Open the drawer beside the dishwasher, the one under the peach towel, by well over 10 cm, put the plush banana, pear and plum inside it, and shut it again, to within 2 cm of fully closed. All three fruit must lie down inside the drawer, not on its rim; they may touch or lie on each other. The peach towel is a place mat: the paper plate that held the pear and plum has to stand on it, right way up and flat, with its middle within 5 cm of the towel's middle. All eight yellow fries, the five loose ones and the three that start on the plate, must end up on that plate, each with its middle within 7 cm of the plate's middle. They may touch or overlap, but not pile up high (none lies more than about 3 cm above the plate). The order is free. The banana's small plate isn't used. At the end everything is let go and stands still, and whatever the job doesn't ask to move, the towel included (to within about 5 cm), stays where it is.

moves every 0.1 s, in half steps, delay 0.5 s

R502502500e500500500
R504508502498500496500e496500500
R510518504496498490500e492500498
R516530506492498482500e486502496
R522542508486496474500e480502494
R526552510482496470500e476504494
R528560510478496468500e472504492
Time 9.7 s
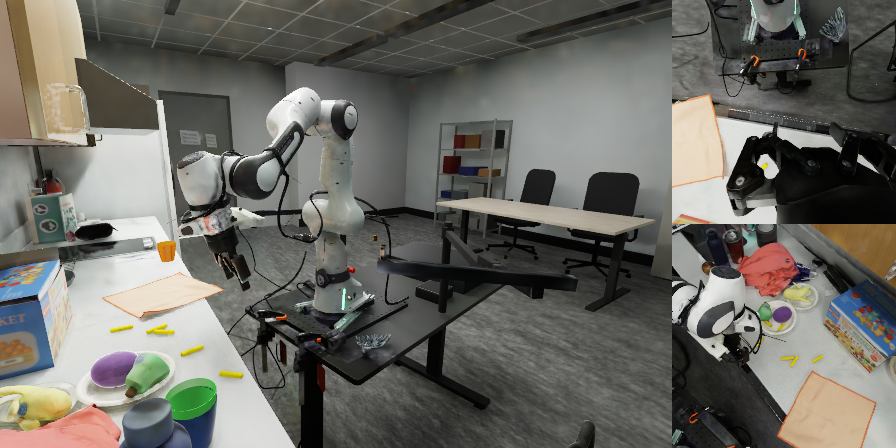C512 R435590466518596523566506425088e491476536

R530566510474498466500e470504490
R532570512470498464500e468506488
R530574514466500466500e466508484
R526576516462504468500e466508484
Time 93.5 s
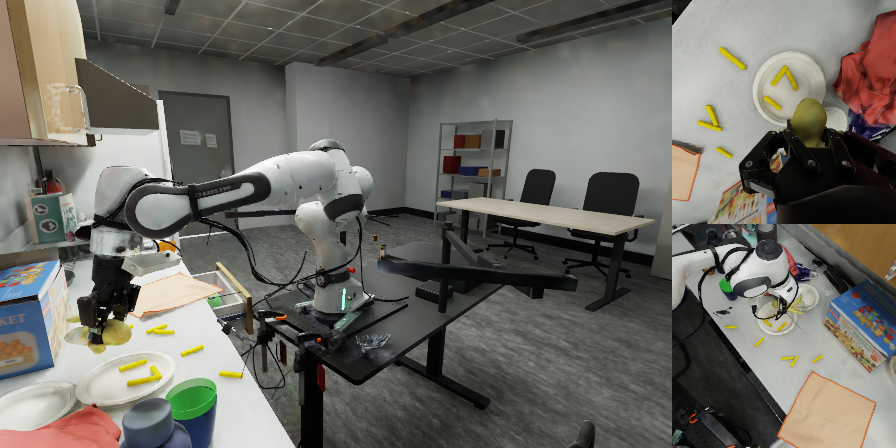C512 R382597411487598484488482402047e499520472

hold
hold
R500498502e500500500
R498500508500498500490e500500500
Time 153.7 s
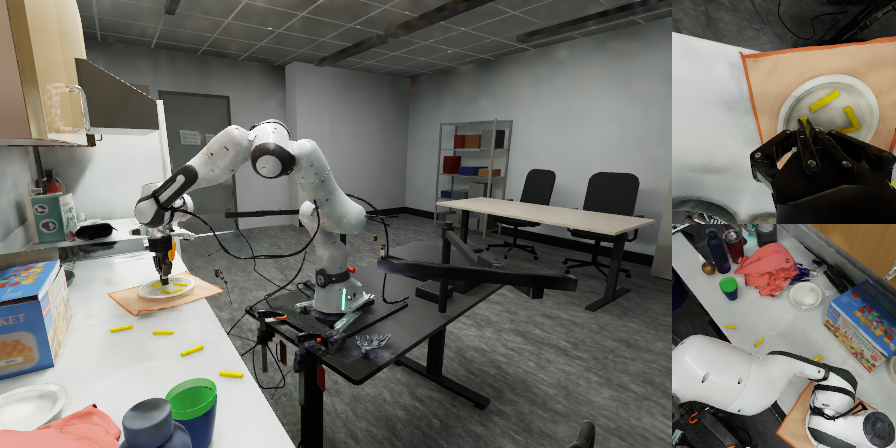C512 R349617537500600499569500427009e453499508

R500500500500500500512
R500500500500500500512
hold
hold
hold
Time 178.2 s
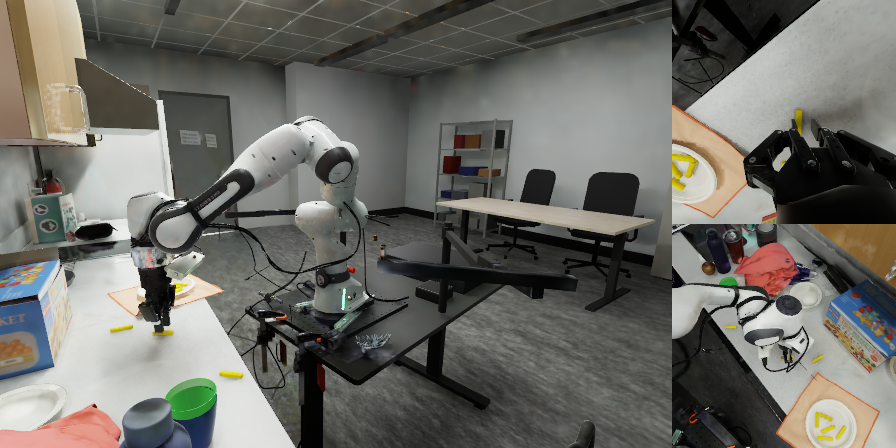C512 R386616458501600500497500400031e489500487

R492508508
R492506508
R492506508
R496506508
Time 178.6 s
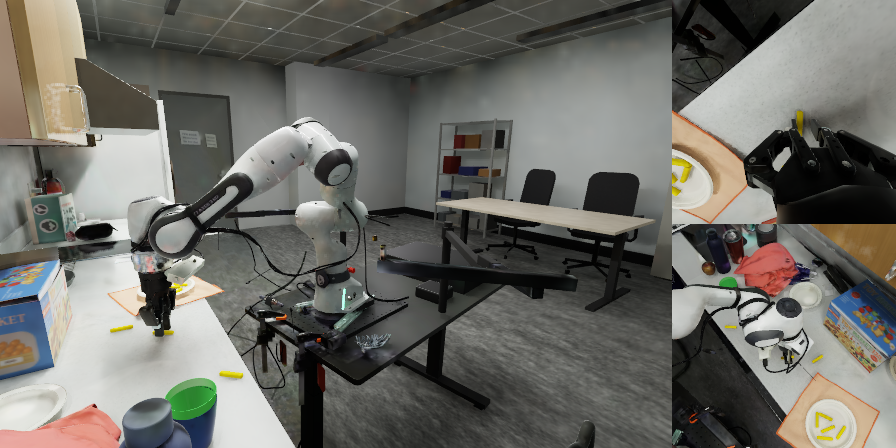C512 R386619458501600500497500400031e489501486

R500504506
hold
hold
R502498498
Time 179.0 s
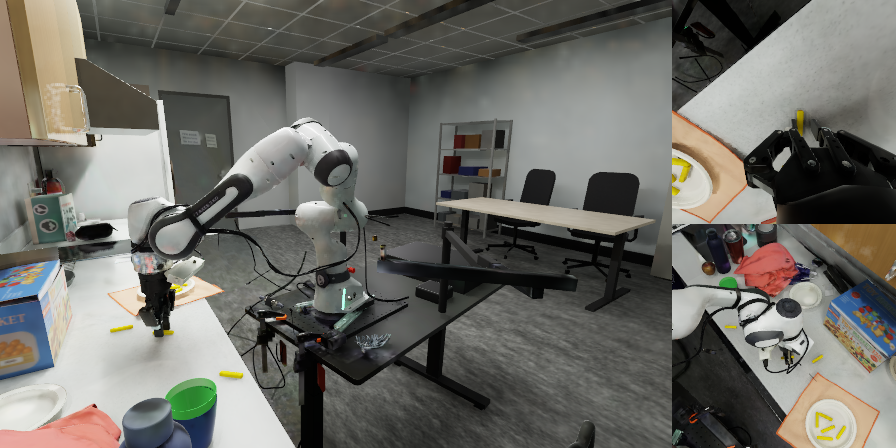C512 R385620458500600500498500400031e488502486

R502496498
R502496498
R502496498
R502498498
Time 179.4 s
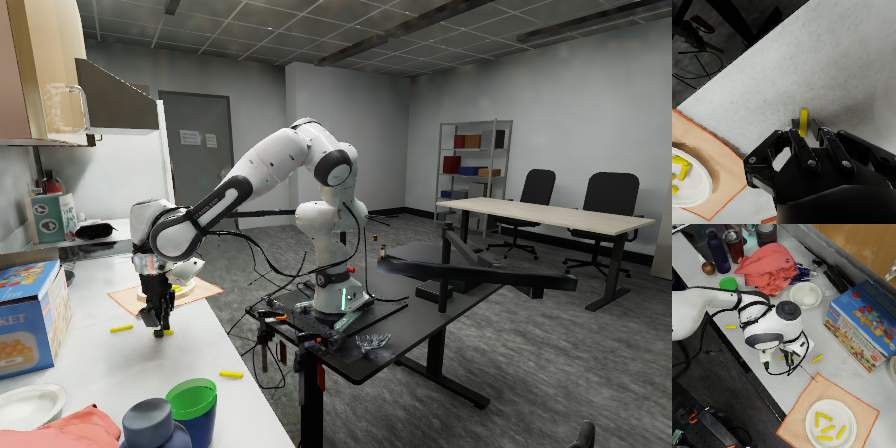C512 R384621459499600500499500400031e488502486

hold
hold
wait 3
R500500500502502500469
R500500500502502500469
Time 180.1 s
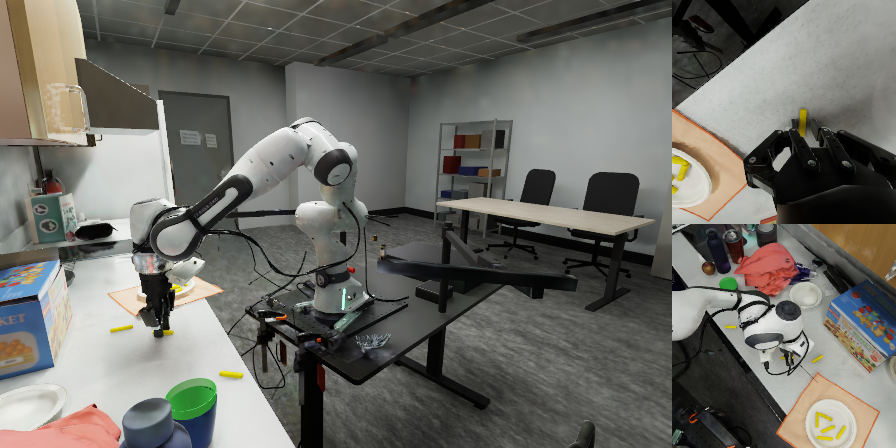C512 R384620459499600500499500400031e488501486

R500500500502502500472
R500500500502502500482
R500500500502502500491
R500500500502502500491
R500500500502502500491
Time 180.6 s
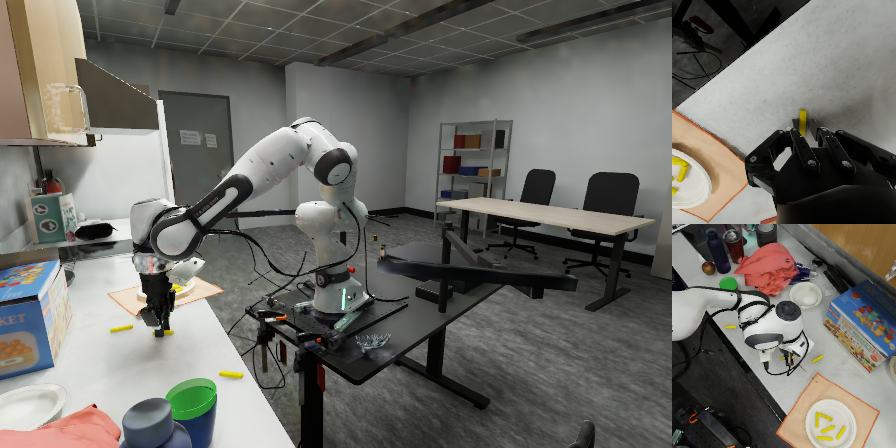C512 R385620459499600500499500400019e488501486

hold
hold
hold
hold
R500496500
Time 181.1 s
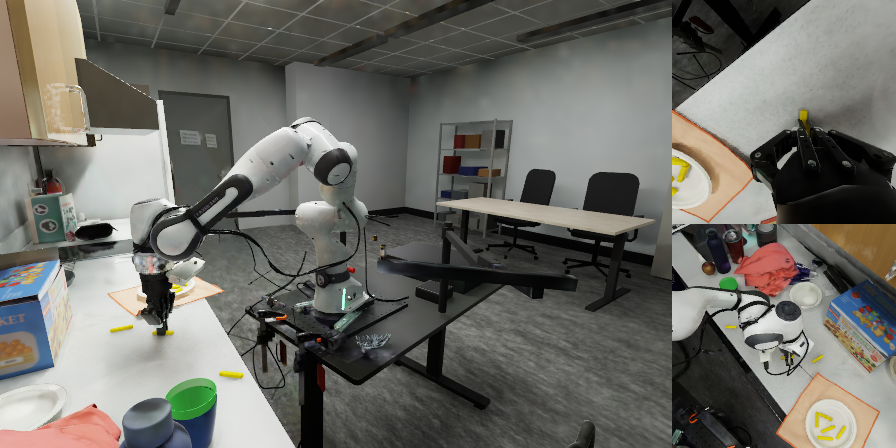C512 R385620459499600500499500400009e488501486

R500492500
R492452512500512500491
R486412524500526500491
R473412548500530498491
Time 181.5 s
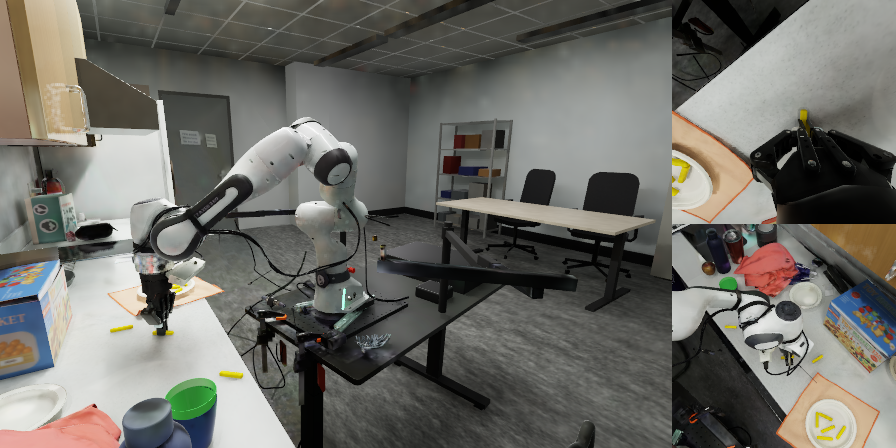C512 R385620459499600500498500400009e489501486

R467428562498530498491
R463456574496526496491
R459476581498524496491
R459488587498524496491
R457492587498524496491
R457492585498524498491
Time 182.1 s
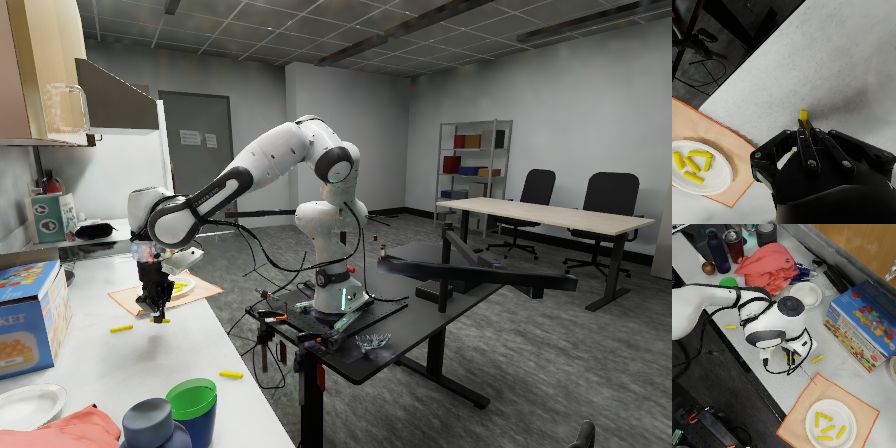C512 R381612463498600501487501401009e489500488

R455492585498522498491
R455492581498522498491
R453492581498522498491
R449492579498524498491
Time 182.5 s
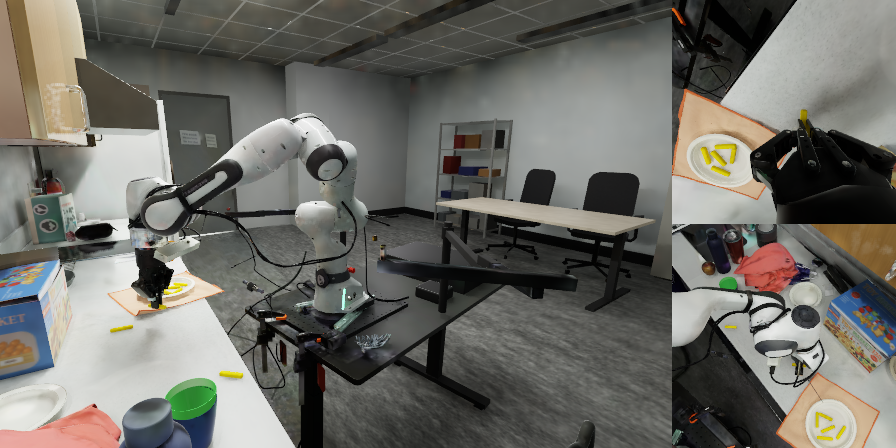C512 R374608475498600501474500403009e485498490

R447492577498524498491
R443492575498524500491
R443496573500522500491
R441498571500522500491
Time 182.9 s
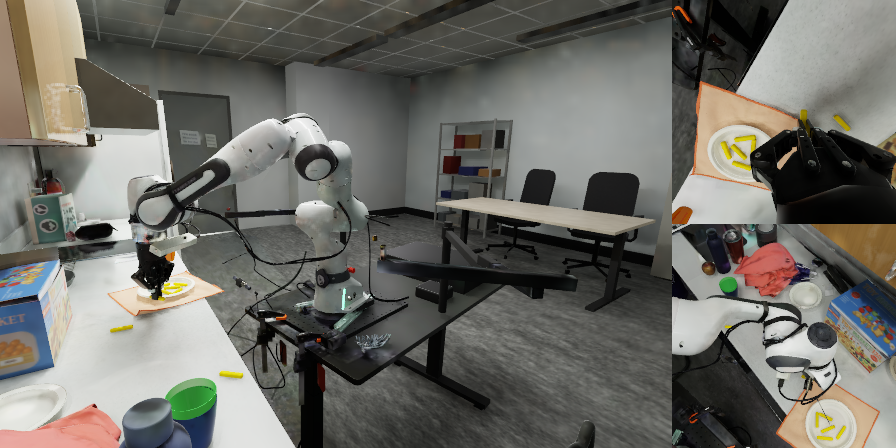C512 R368608488499600501463500407009e480498491

R441500571498522500491
R439502571498524500491
R441502571498524498491
R455502547498516498491
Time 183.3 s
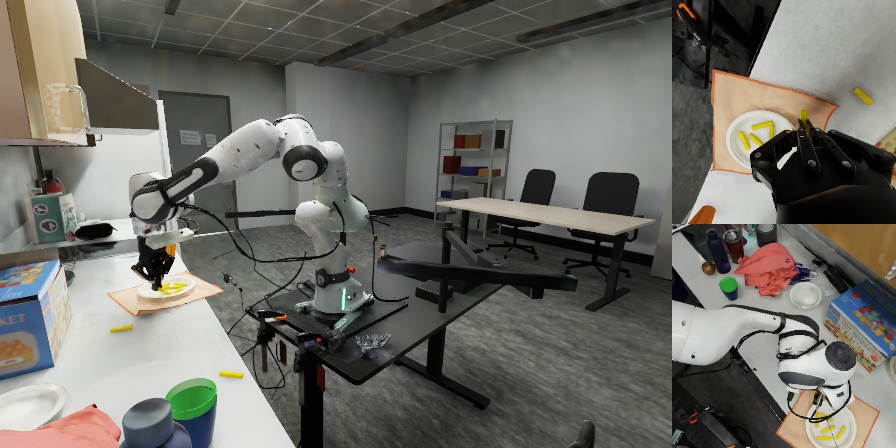C512 R360606503499600501451500413009e472499493

R462518534498512498491
R468530522498510500491
R470538518500508500491
R472538518500508500491
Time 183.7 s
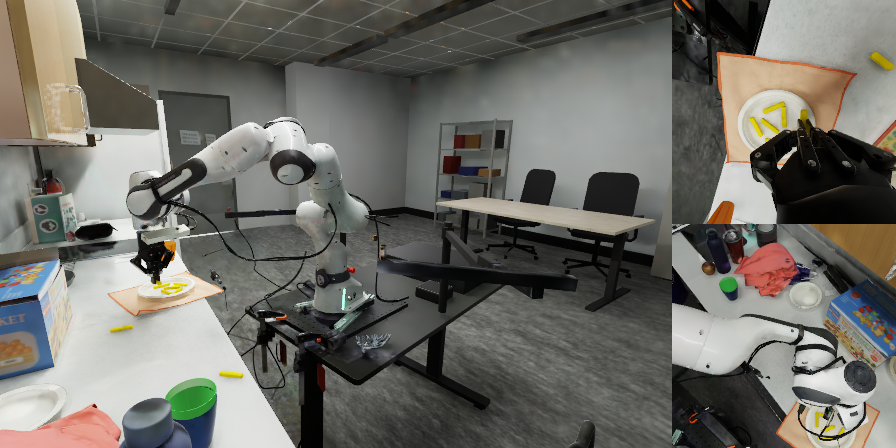C512 R353606516499600501440500420009e465501495

R474530514
R478526508
R480524502
R482524498
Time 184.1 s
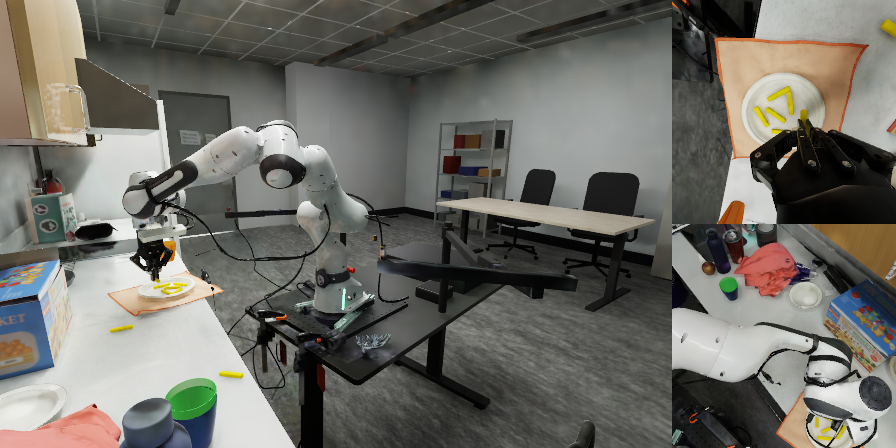C512 R349608521500600500436500423009e460504496

R482524496
R482524498
R482524500
R482520500
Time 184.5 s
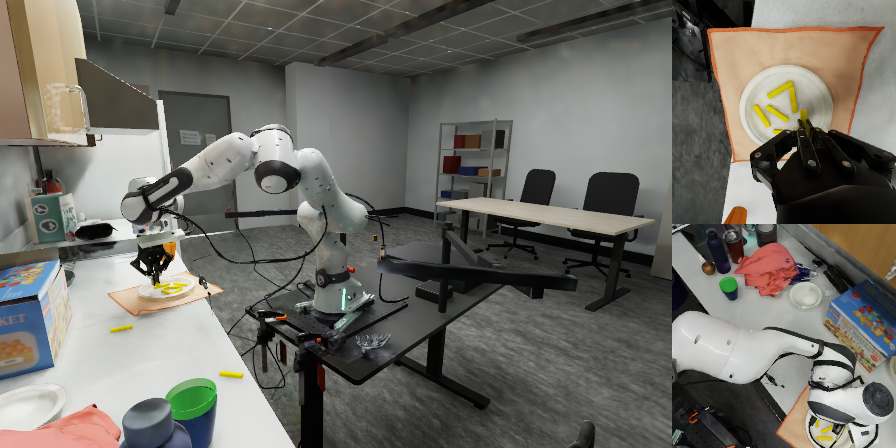C512 R348612524501600501434501425009e457507495

R482514502
R482508502
R482506500
R482504500
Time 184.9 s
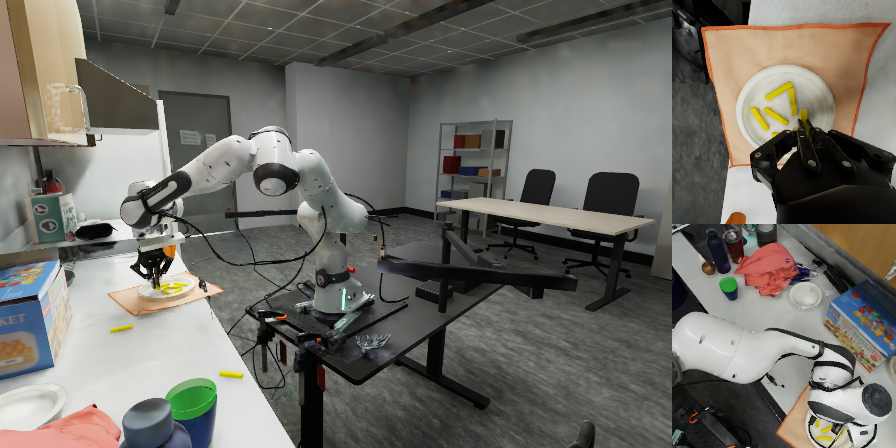C512 R348615523502600501434502425009e456508494

R486504500
R490504502
R496504502
hold
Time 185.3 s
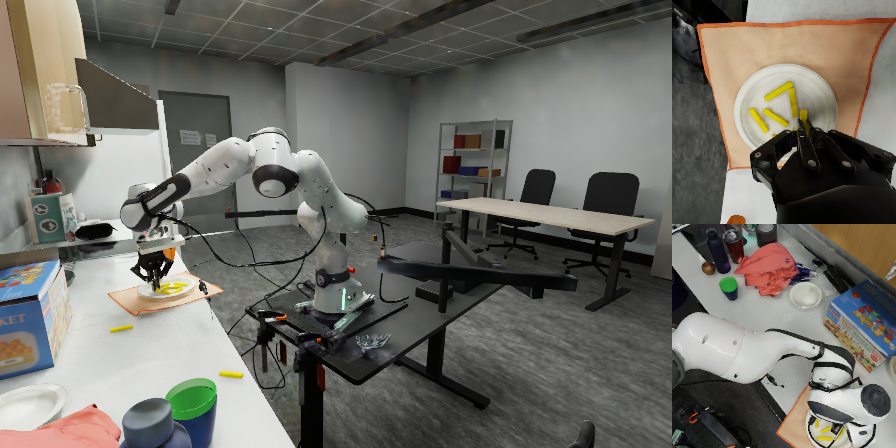C512 R348617523501600501433502426009e455509494

hold
hold
hold
hold
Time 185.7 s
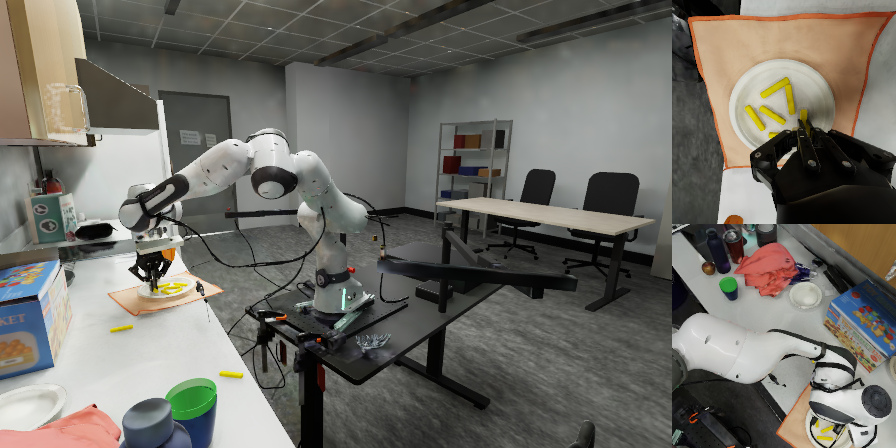C512 R346617523500600500433500425009e454510494

R502498498500500500514
R502498498500500500512
R502498498500500500512
R502498498500500500510
hold
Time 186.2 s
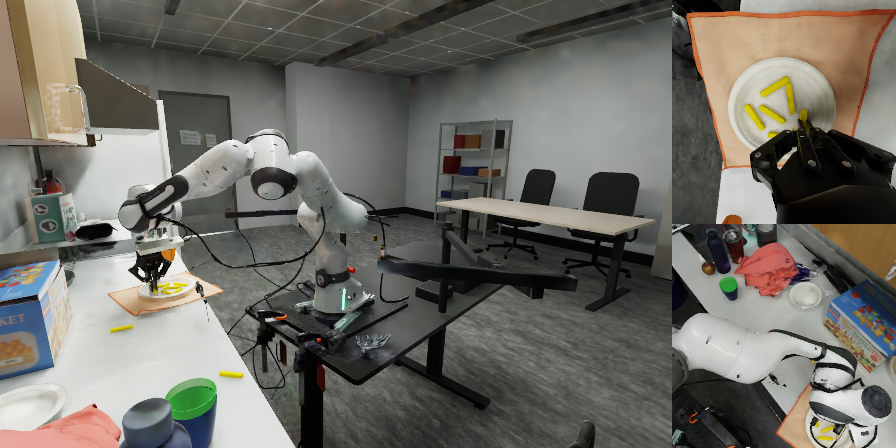C512 R346617523500600500434500425009e454510494

hold
hold
hold
hold
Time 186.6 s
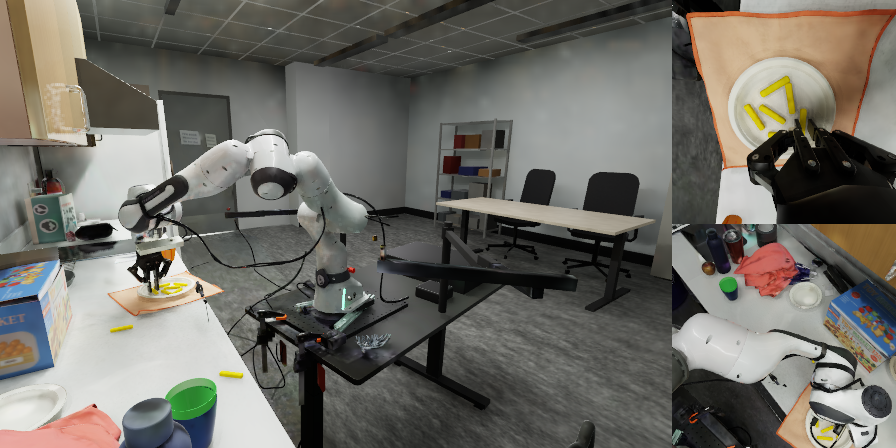C512 R346617523500600500434500425021e454510494

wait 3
R508460496500496500500
R514420488500492500500
R534420466500490500500
R559436445498488498500
R577462433496490494500
R589486431498490494500
R591496435500492494500
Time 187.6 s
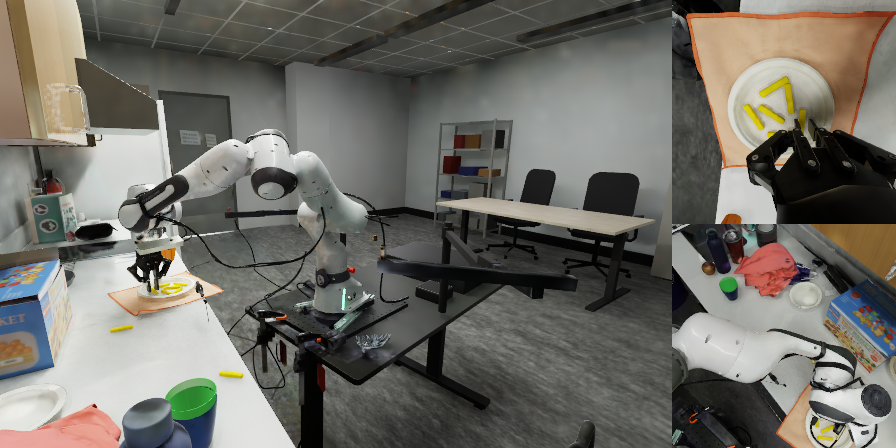C512 R345615523498600501435500424021e456509493

R589500437502494494500
R585500439502494496500
R581498439
R577496441500496500500
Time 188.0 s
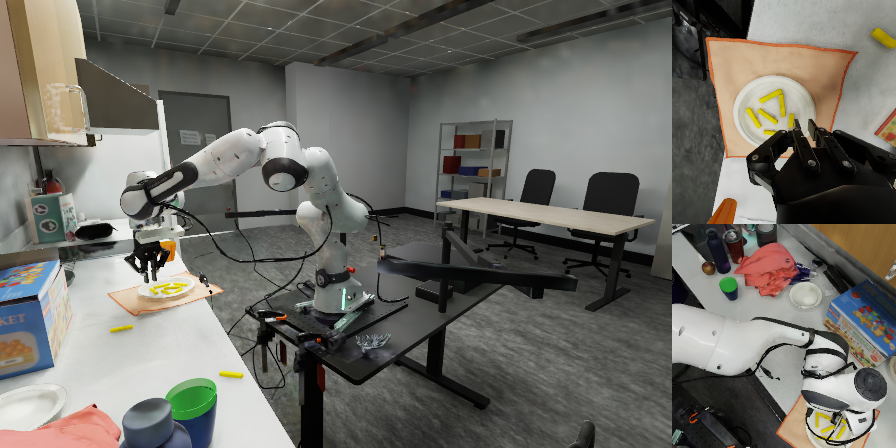C512 R351606513497600500441498420021e465504492

R577496441500494500500
R575496441
R575496441500494500500
R573494441500494500500
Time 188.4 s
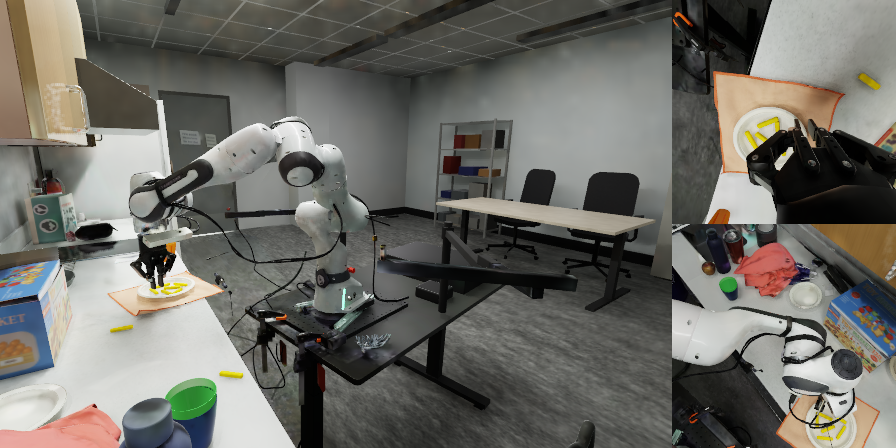C512 R362607502500600500445500417021e475501490

R573494441500494500500
R571494441500496500500
R571494441500496500505
R569494439500496500505
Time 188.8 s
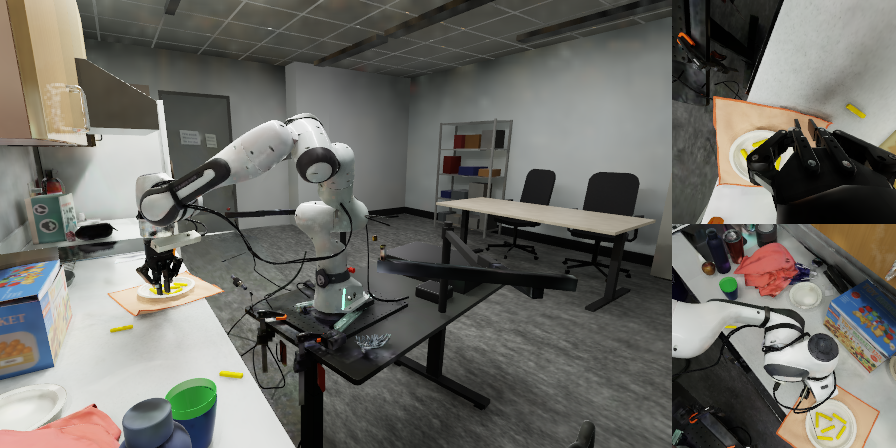C512 R371607492499600500448500415021e484499489

R567494439500494500505
R567494439500494500500
R567494439500496500500
R565494439500496500500
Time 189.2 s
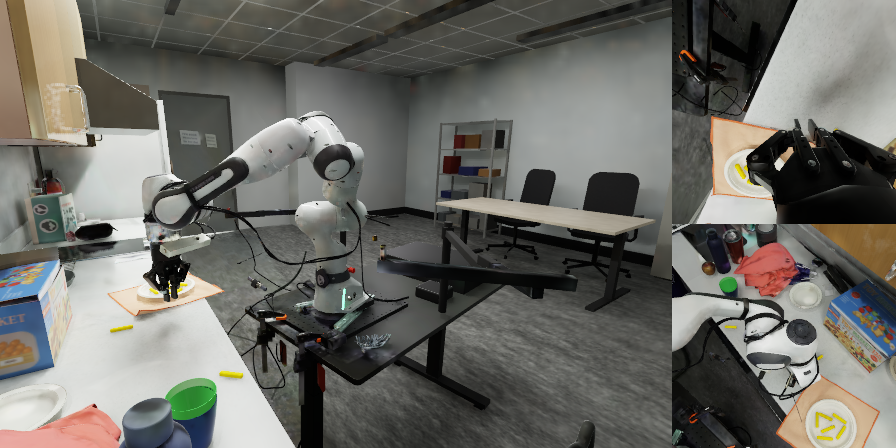C512 R382607481500600500452500412021e493497490

R565494437500496502500
R565492437500496502500
R563492437500496502500
R561492437500496502500
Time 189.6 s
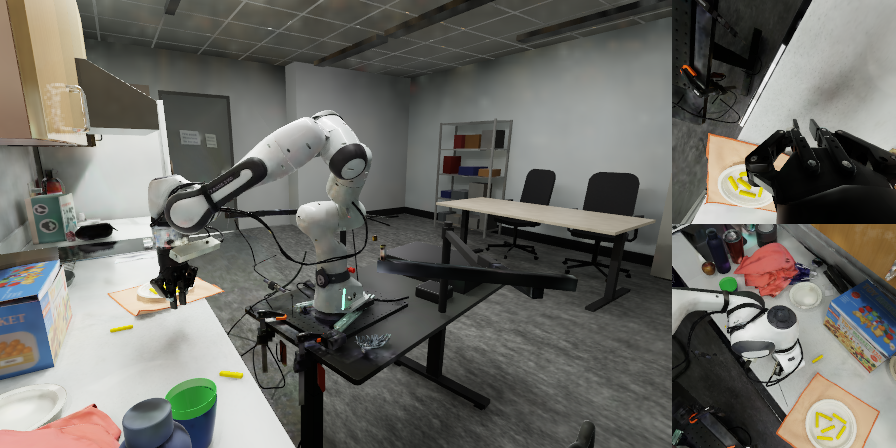C512 R393607469500600500457500410026e502497490

R561494437500496502500
R559494437498496502500
R559494433498496502500
R559494431500496502500
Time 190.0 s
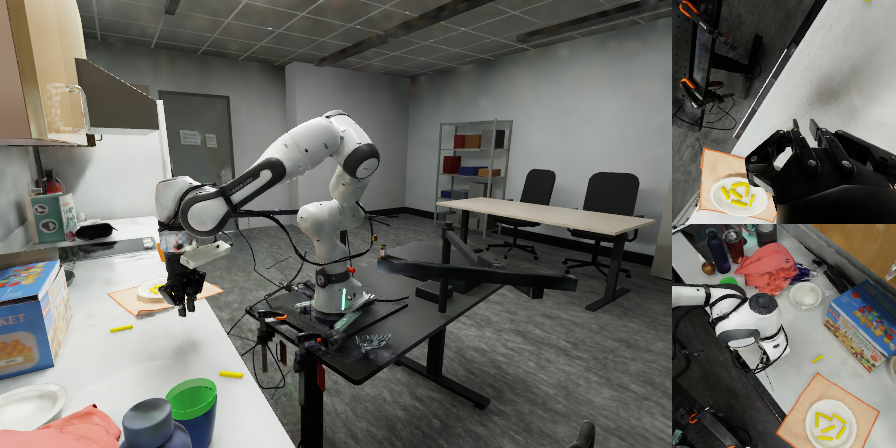C512 R402607459500600501461501408026e508497491

R557494429500496502500
R557494425500496502500
R559494423502496502500
R559496425502496500500
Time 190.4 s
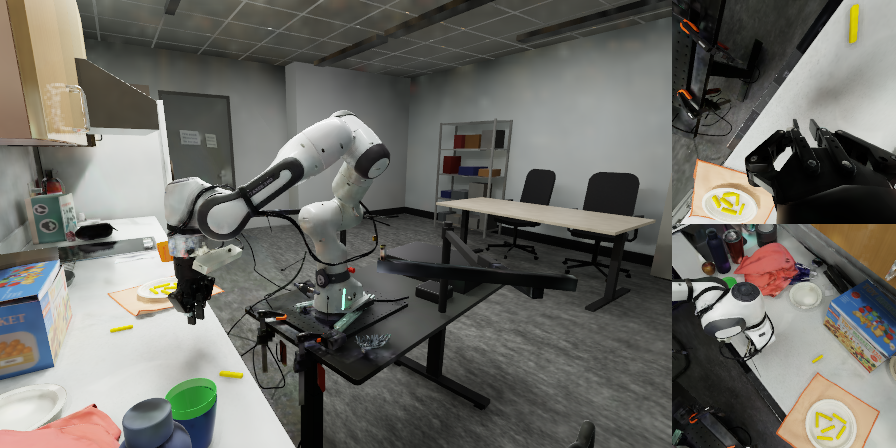C512 R413607449500600500466500406026e514497493

R561496423502496500505
R559496427502496500505
R553496433
R541496447502500500500
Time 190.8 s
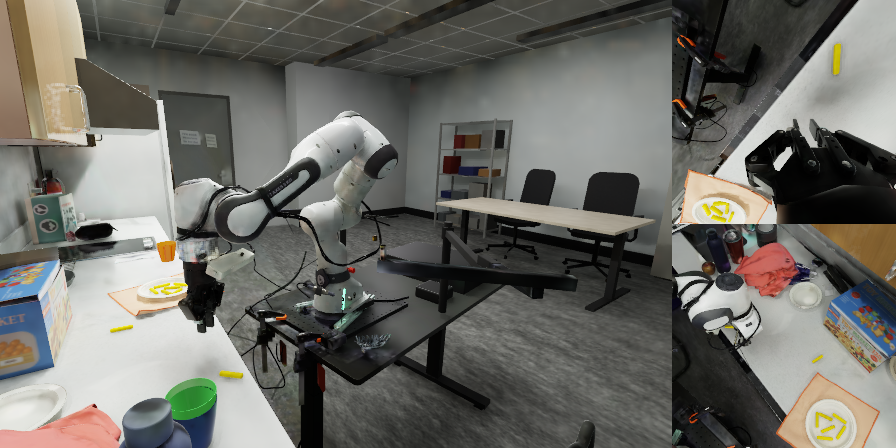C512 R423607438500600499471499404026e520498494

R535496454502500500500
R528496462
R524498466502500498500
R522498470
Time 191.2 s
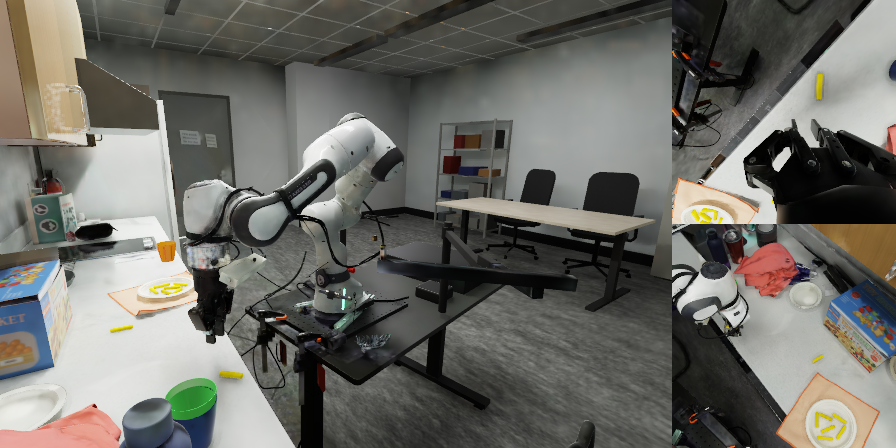C512 R433607427499600499475499403031e523499494

R520498474
R516498478
R516498478502502500500
R516498480
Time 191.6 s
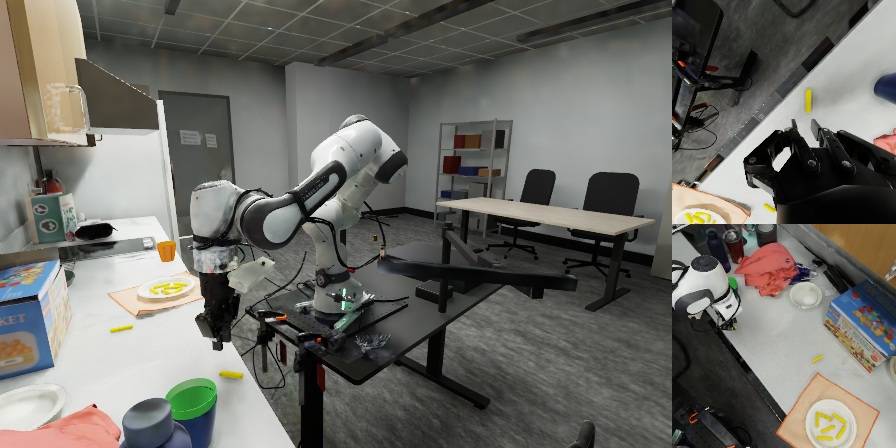C512 R437607422499600499477499403031e525500494

R516500480
R512500484
R508500488
R504500492
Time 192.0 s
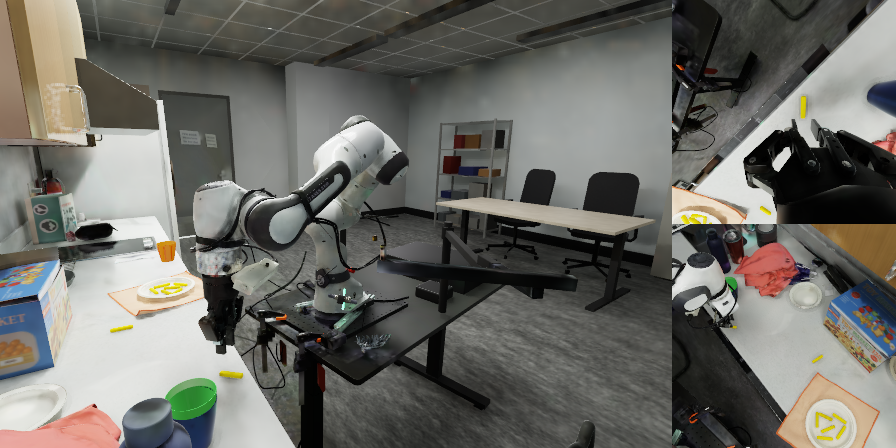C512 R440606419499600499478499403031e526501493

R504500494
R504500494
R502498496
hold
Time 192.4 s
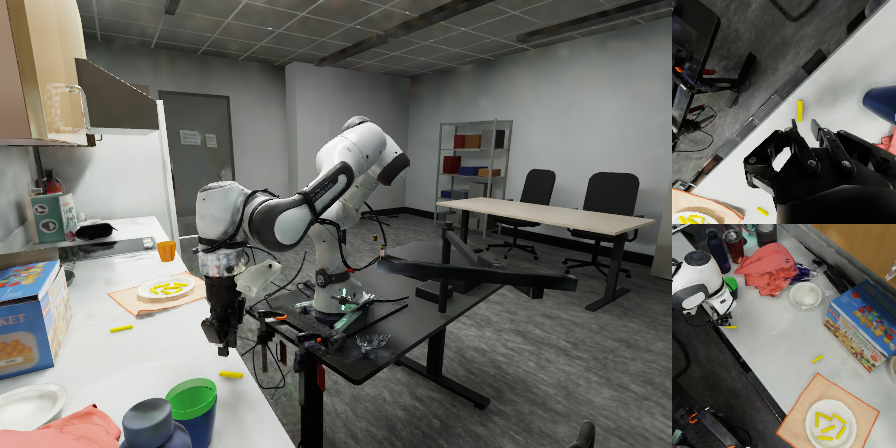C512 R442606417499600499478498402031e526501493

R496498498
R494498500
R496498502
hold
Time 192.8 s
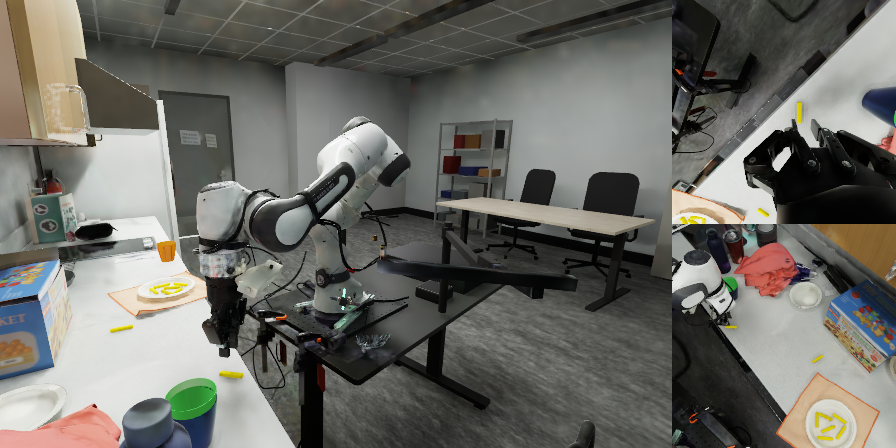C512 R442607416499600499478499403031e527502493

hold
hold
hold
R504520498500494498500
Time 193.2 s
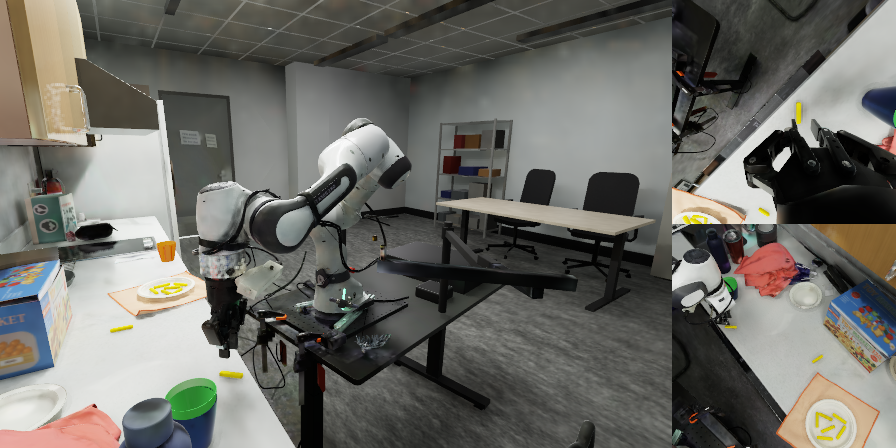C512 R442607416499600500477500403031e527503492

R504538498500492498500
R504552498500490498500
R500556498500490500500
R494550498500490504500
R492542496500492504500
R492534496498494504500
R492530496498496504500
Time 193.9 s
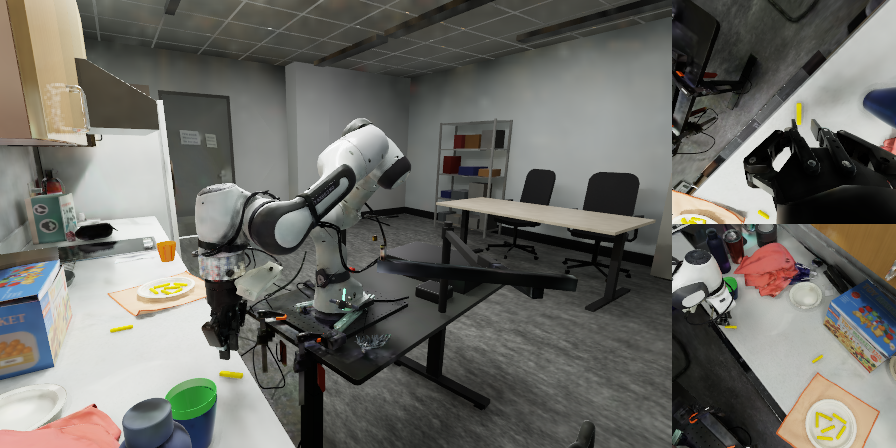C512 R443608416500600500477500403031e527504491

R492528496498496504500
R492528496498496504500
R492530496498496504500
R490526496498496504500
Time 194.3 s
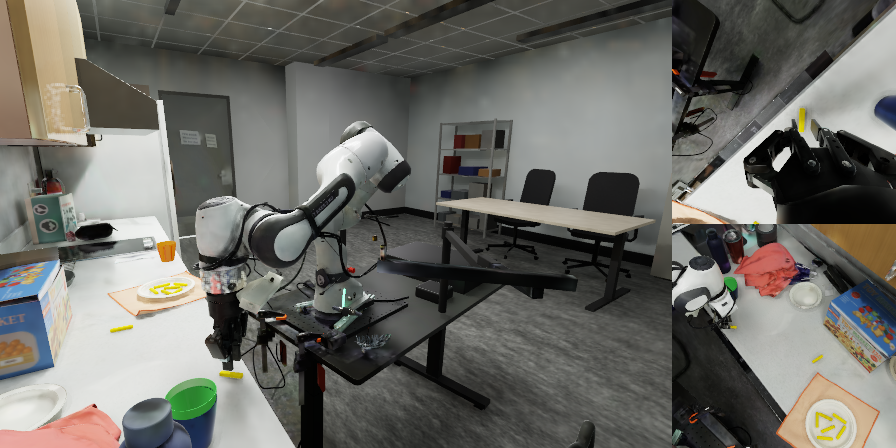C512 R444614416501600501480502402031e526506489

R490520498498496504500
R490514498496494504500
R492510496496494504500
R492508496496496504500
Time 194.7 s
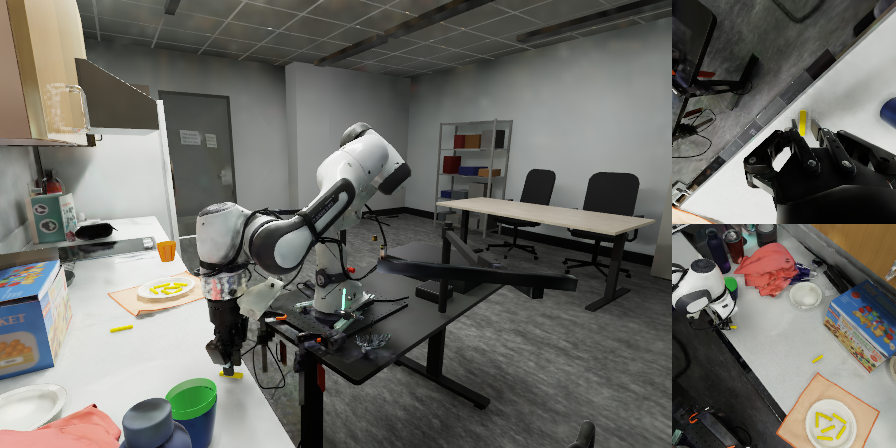C512 R444617416501600501480502402031e526507488

R494508498
R496508500
R498506502
R500504504
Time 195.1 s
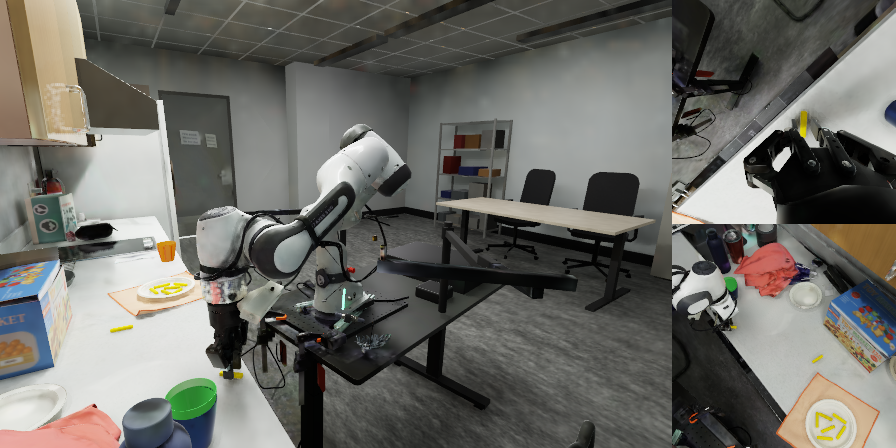C512 R443619415501600501480501402031e526508487

R500502504
hold
hold
R504498500
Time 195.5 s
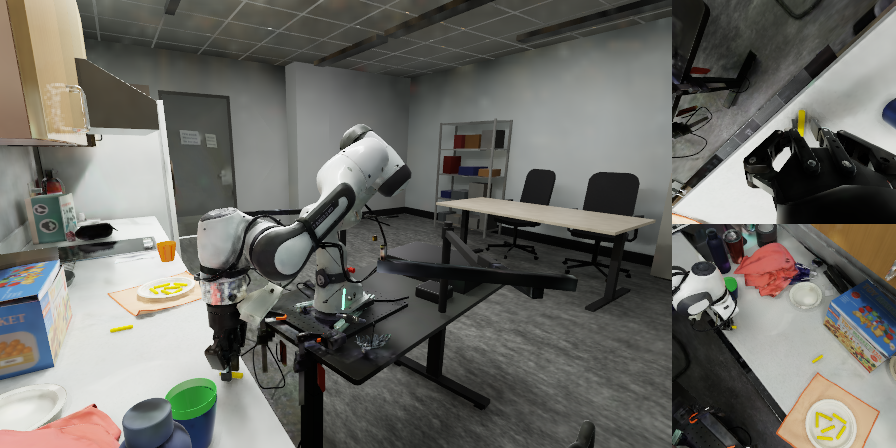C512 R443620415499600500481500402031e526508487

R504498500
R504498500
R504498500
R504498500
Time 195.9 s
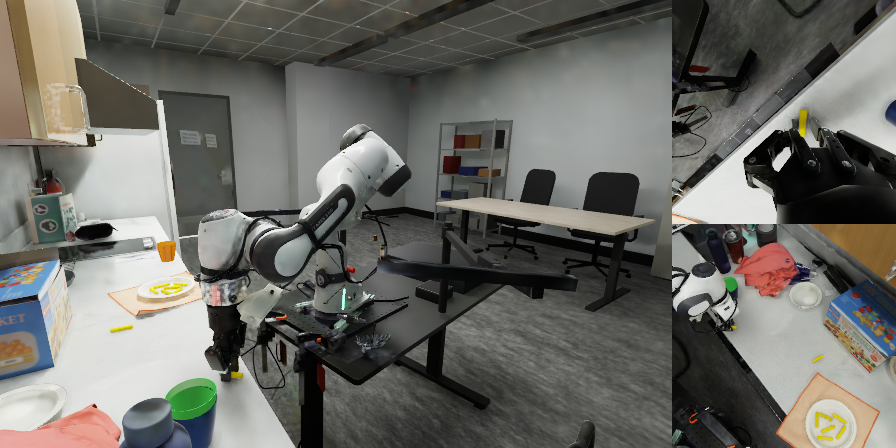C512 R442620415499600500481500402031e526508487

R504498500
hold
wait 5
R498500500502500500469
R498500500502500500469
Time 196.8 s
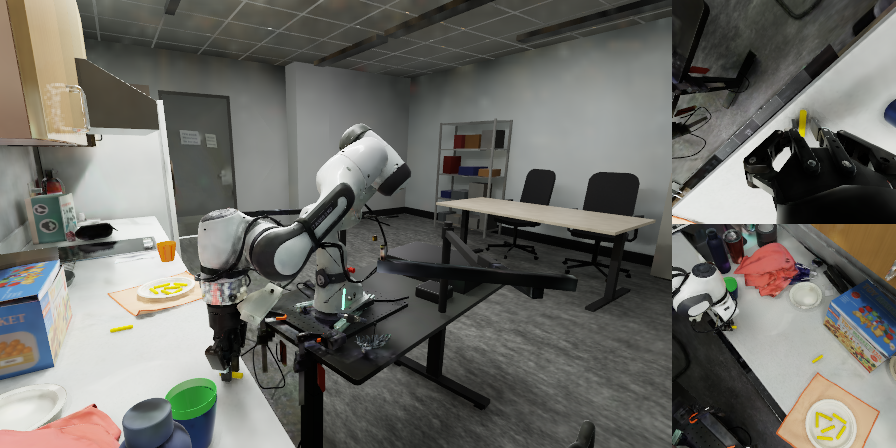C512 R443620415499600500481499402031e526507487

R498500500502500500472
R498500500502500500482
R498500500502500500491
R498500500502500500491
R498500500502500500491
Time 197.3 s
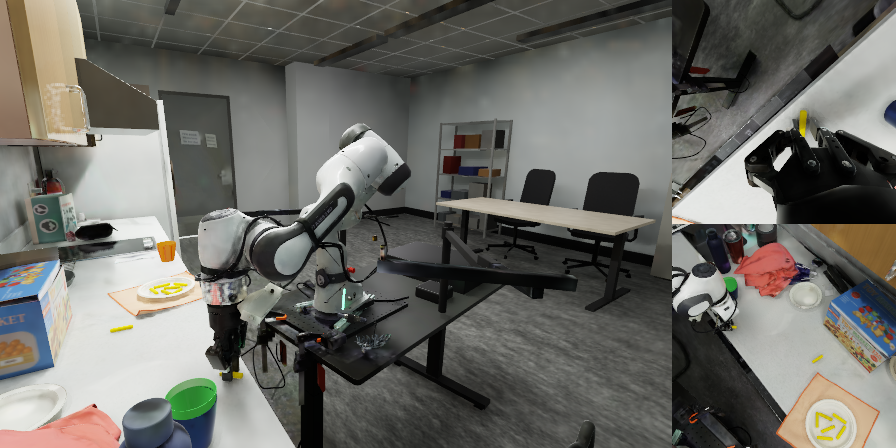C512 R443620415500600500481500402018e526507487

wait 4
R498472500502496500491
R498446502500492500491
R478424528500484500491
R461412554498478498491
R453432573496478496491
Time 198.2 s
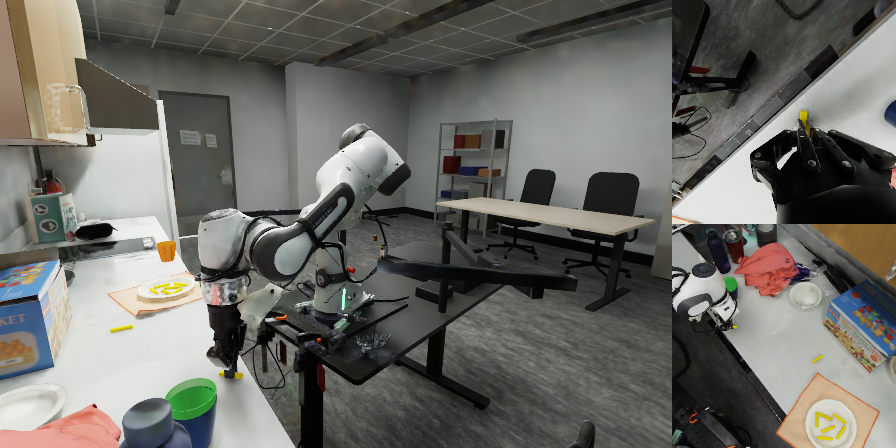C512 R443620415499600500481500402009e526507487

R453460587496480494491
R459486591496482492491
R461498590498482494491
R457500583496482496491
